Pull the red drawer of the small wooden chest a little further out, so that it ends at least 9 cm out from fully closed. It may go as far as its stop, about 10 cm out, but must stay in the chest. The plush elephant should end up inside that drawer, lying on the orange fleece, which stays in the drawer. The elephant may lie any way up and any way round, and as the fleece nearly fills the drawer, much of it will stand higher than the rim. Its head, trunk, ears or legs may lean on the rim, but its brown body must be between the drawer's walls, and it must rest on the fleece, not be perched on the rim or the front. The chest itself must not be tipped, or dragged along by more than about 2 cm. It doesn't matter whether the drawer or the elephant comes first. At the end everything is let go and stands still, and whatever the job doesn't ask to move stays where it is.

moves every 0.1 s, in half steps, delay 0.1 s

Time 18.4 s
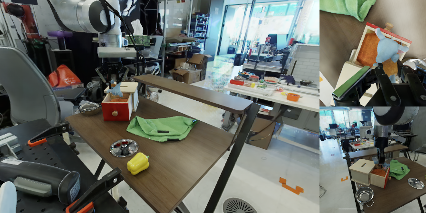C524 R452559424499600502410500457030e420426330

R512506512495486498490
R511504509495486498490
R511502505495488498490
R509500500494490499490
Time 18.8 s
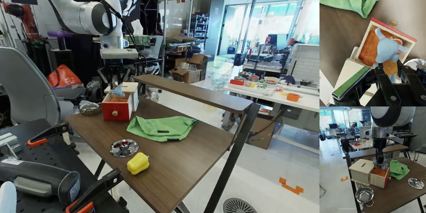C524 R453560426499600502411501454030e421428332

R508498497494492499490
R509496495495494498490
R507496494495494498490
R504496495496494498490
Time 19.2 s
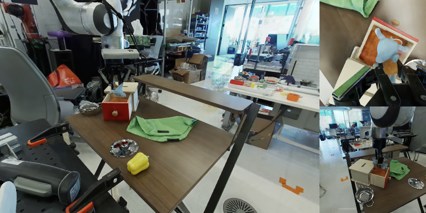C524 R453561426500600501412500453030e421429332

R503498497
hold
hold
hold
